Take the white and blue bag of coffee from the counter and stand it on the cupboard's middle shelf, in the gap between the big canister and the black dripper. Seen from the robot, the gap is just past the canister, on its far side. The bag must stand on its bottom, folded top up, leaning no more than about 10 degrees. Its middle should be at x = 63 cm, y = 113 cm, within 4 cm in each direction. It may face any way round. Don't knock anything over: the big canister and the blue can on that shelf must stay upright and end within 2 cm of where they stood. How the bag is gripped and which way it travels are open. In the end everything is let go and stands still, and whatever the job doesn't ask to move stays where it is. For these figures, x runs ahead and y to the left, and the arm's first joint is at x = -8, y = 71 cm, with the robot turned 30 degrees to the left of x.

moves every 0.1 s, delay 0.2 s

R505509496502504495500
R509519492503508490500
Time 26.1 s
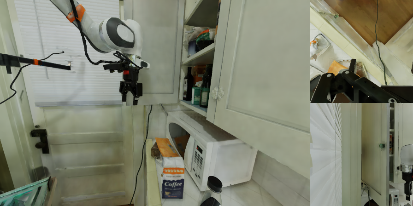C510 R471530367494600499424496564084e412429270

R516532486506514483500
R520540478507518477500
R522544472508521474500
R522545468508523472500
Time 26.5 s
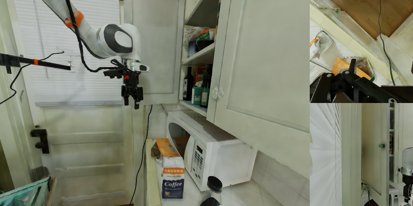C510 R474536367502600504429499570084e411429270

R523545467509524471500
R523544468509524471500
R524545469510523471500
R525545470510523472500
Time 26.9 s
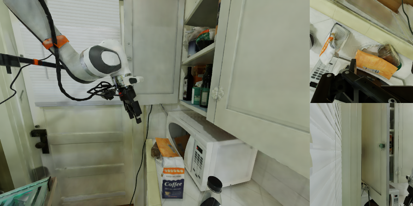C510 R481551360530595508448509585084e405430273

R527545469510524471500e423554604
R531548467509526469500e405587620
R534555462508528466500e392621626
R539563454507530462500e388652622
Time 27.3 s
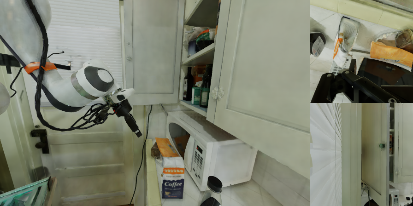C510 R486563357551586510467508594084e395435288

R543566449506531461500e394667609
R547566446505530460500e406676591
R547557449504525463500e425662568
R546542459502519467500e445641546
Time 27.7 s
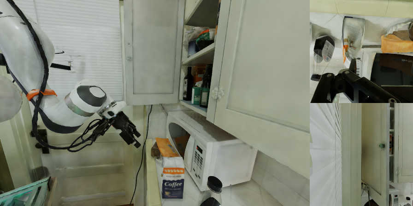C510 R488574353566575504490503599084e376454308

R542520477501510474500
R532503495501504483500
R519499505501501491500
R510500507501500496500
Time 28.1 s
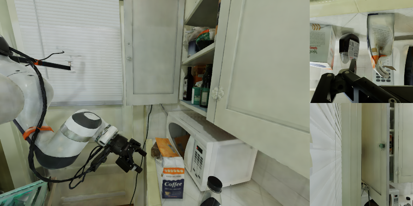C510 R496588340583555491510501599084e360485322

R506502506
R505502504
R505501503
R505501502
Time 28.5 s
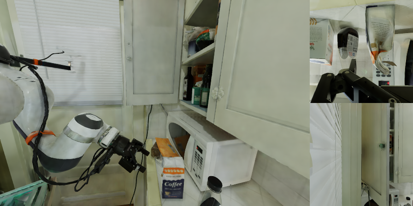C510 R498587341585552491511500599084e358491323

R503500501
hold
hold
hold
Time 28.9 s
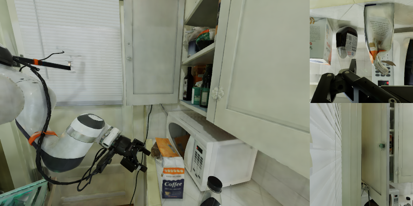C510 R500587342586551491511499599084e359493324

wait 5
R512508500500498500500
R524516500500497500500
R525516501500497500500
R535519501500497499500
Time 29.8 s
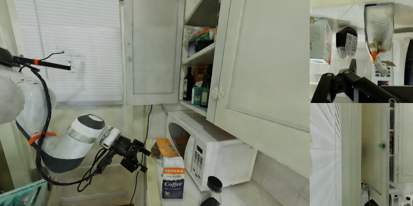C510 R500588342586551491510500599084e360494325

R537519503500496499500
R535519504500496499500
R532517504500496499500
R528514505500497499500
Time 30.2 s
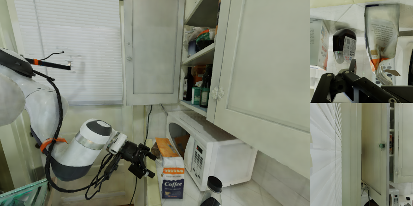C510 R508594341586551493508500600084e366502332

R523511506501497499500
R518508507501497499500
R515506507
R513505506
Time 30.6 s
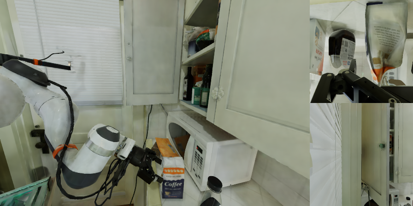C510 R516598340586550493507501600084e372511338

R512504506
R512504506
R512504506
R510503506
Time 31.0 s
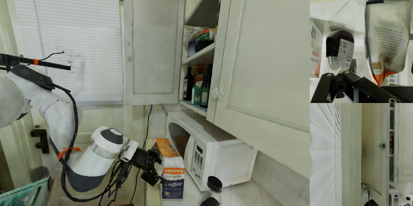C510 R519600340586550494506501600084e375514340

R508501506e510502506
R505500506e508500504
R504499506
R503497507
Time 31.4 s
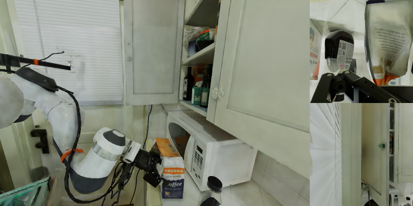C510 R521601340586550494507501600084e377516341

R503496507501498500460
R503496505501499500460
R502498503501499501460
R500499502500500501460
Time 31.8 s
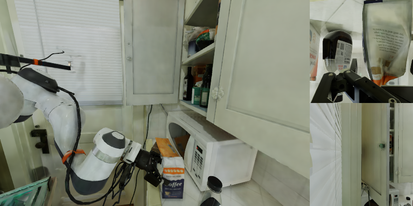C510 R522601341587550495506500600077e378516341

R499500500500500501460
R498500500500500501460
R498500500500500501460
R498500500500500501460
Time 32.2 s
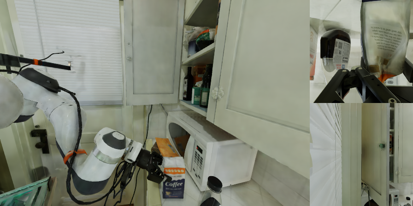C510 R522601342587550496505500600056e378516342

hold
hold
hold
hold
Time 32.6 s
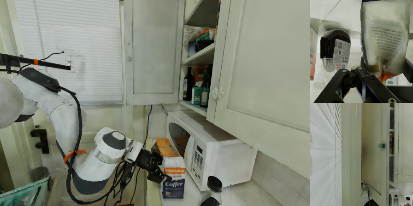C510 R522601342586550496505500600056e379516342

hold
hold
hold
hold
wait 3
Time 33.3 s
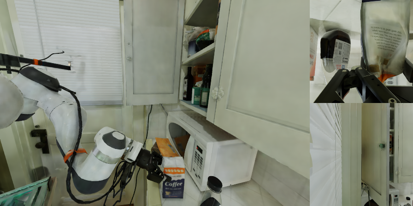C510 R522601342586551496505500600056e379514342

R498485499
R496469499
R494445499
R493423498
R492410500
R491406499
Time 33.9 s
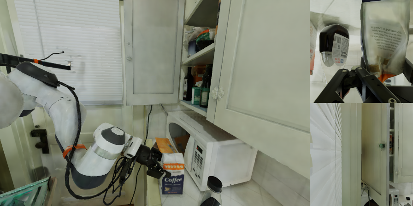C510 R521593343586550497503500600056e378508341

R492407502
R494410505500502502490
R497413510500501503490
R499414514500500503490
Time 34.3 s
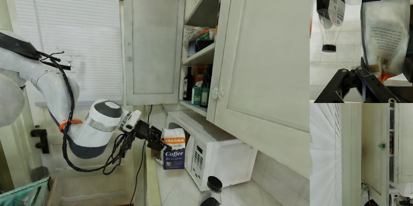C510 R521565346588548499502499600056e373487334

R502414517
R503414520499500503490
R504412525499499502490
R506410528e502462452
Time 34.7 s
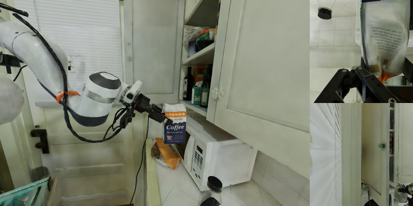C510 R521538351587549500501499600056e371465319

R507408528499499501490
R507405529499499500490
R506404529500499500490
R505403530501499501490
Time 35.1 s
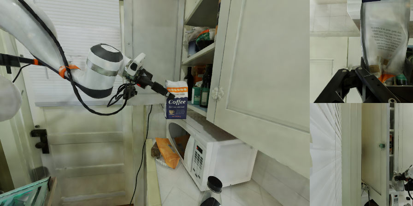C510 R523513358587550502498500600056e372453305

R505402530501499501490
R504402531501498501490
R504401531
R503401531501498502490
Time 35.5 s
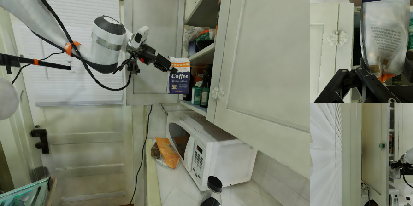C510 R525487366587549503496501600056e375447297

R503401531501498502490
R503401532501498502490
R505403532501498502490
R508404532501498502490
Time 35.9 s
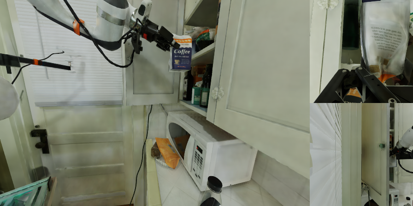C510 R527460373587549505494501600056e382442294

R515415533501498502490
R520426535
R522445532
R522458527
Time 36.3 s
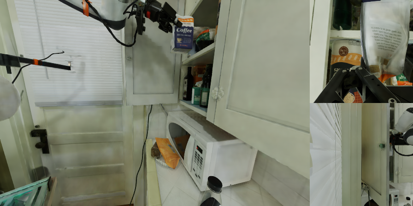C510 R530436381587550507492501600055e393437295

R513470517
R503477510
R495481506
R491484504
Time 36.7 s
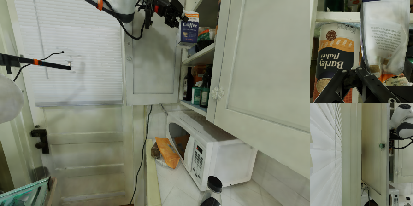C510 R538428388586551508490500600055e406435298

R490485504
R490486502
R492488501
R495492500
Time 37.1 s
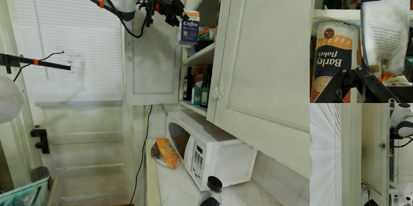C510 R538426389585552509490500599055e409434298

R498496498
R500499498
R501501498
hold
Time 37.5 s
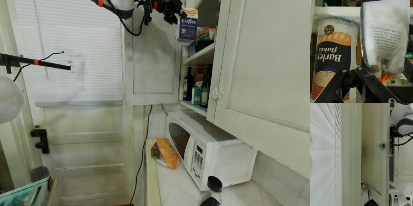C510 R536424390586551508490500600055e409435298

hold
hold
hold
hold
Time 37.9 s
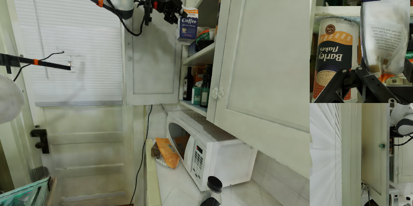C510 R537423389586550508491500600055e408435299

hold
hold
hold
hold
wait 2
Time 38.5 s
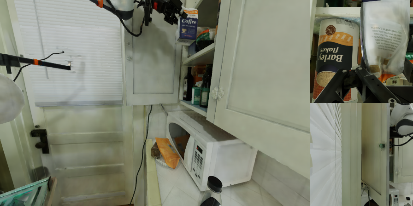C510 R537424389586551507492500600055e408435299

R515499502
R530499504
R529498504
R536495507502497500490
R539490509503496500490
R539488510503496500490
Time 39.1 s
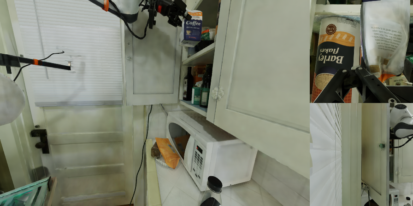C510 R543426389587550504494503600055e413436302

R542486508503496499490
R542485508502496499490
R532484509502496499490
R529484509501496499490
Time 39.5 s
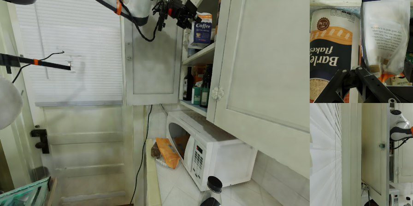C510 R556428390586550505494501600055e422437305

R528485511501497498490
R528486513501497498490
R529486512500497497490
R519483511500497496490
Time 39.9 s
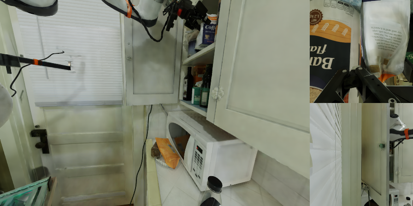C510 R567430390585552506493500600055e429440310

R515484511501497496490
R510485512501497496490
R506484512502496497490
R502485511502496497490
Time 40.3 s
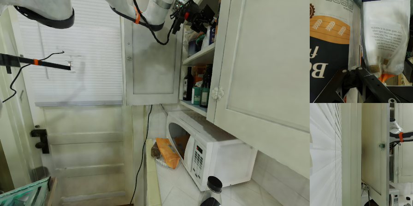C510 R575433391585552505494501600055e434444315

R499487510502496497490
R497490510502496498490
R496491509502496498490
R496493508502496499490
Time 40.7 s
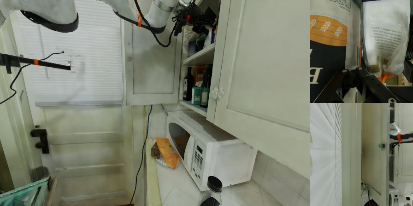C510 R577434392586551505494501600055e436445316

R495496507502496499490
R495499507501497499490
R494501506501497500490
R493500505
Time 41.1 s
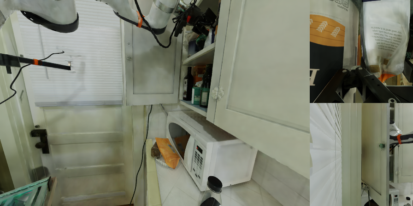C510 R578434392587549506493501600055e436445316

R493500505
R493500505
R493500505
R493500505
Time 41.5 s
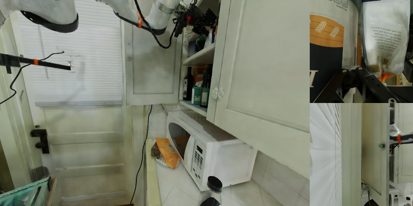C510 R578434393587549506492501600055e436445317

R493500505
R493500505
R493500505
R494500504
R495500503
R497500501
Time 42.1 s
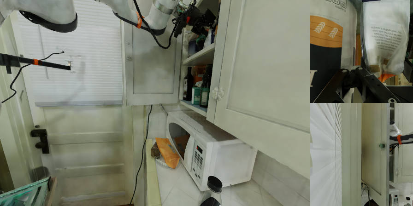C510 R577434393587548507492501600055e435445317

hold
hold
hold
hold
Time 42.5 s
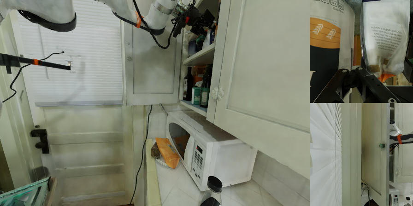C510 R576434394587549508491500600055e434445316

hold
hold
R500499500500500500516
R500499500500500500516
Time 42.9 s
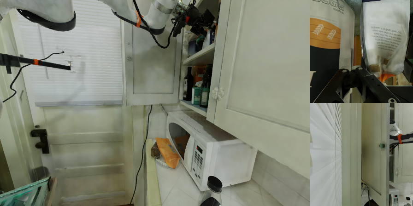C510 R576435394586550509490500600055e434445316

R500499499500500500516
R501498499500500499509
R501495499
R501494499
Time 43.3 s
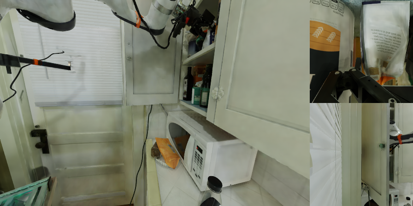C510 R576436394586550509490500599071e434445316

R501494499
R501495499
R501496500
R501497500
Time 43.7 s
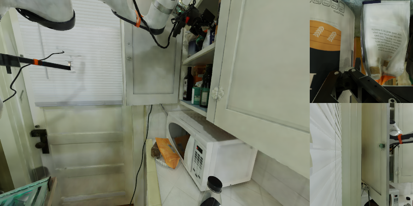C510 R576435394586550509490500599071e434444316

R501498500
R501498500
R489495498
R477492497
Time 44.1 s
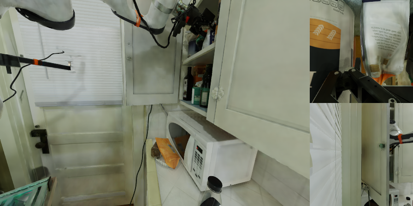C510 R576435394586550509489500599071e434444315

R460489495
R448489493
R442492490502501503500
R440496488503501505500
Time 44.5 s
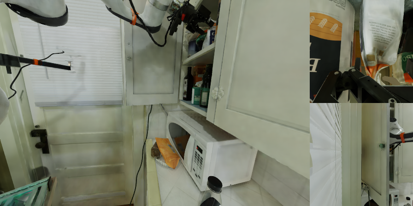C510 R569430394588546508489502599071e429442313

R444499487502501505514
R449502488502501505514
R460504490502502504511
R469505491501503503500e474499493
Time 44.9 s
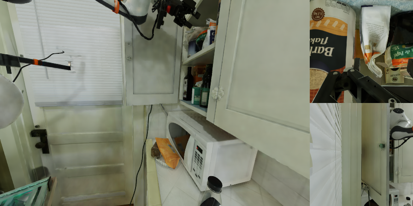C510 R551423392588546510488501599078e418436304

R482506491500503502500
R491506490500504502500
R496507491500504502500
R497507492501504502500
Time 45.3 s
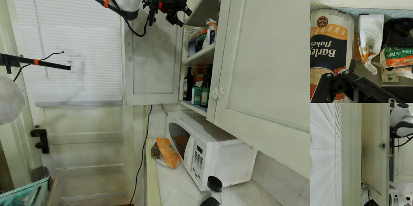C510 R542423392587548511487501599085e413434299

R497506493501504502500
R497506493501504502500
R496504495501503501500
R497503496
